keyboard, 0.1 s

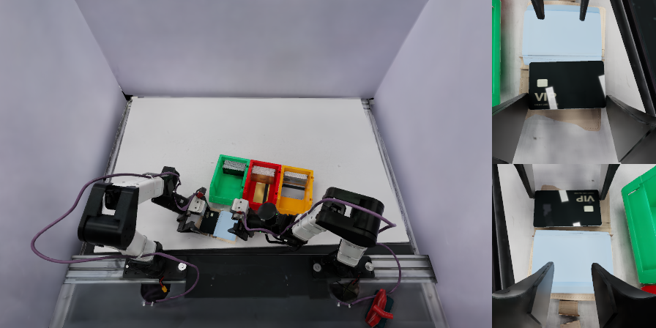R -43 920 309, -89 39 23, 25 0 97, 41. L -144 922 327, 81 56 -20, -23 -2 -97, 85. Camera 957, 0 86 52, 100 -1 0

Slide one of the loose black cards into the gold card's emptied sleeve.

R> f3 L> d1 f1 x5
